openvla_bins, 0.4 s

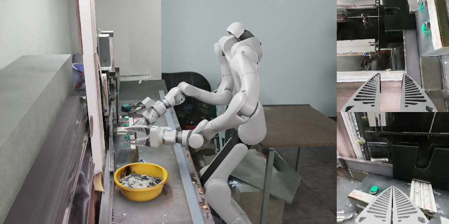R -214 108 1903, -78 60 -18, -43 -30 85, 0. L -198 112 1693, -99 -4 11, 0 95 30, 58. Camera 871, 0 -94 -34

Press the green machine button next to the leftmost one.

128 136 132 128 128 129 0 128 128 128 128 128 128 124
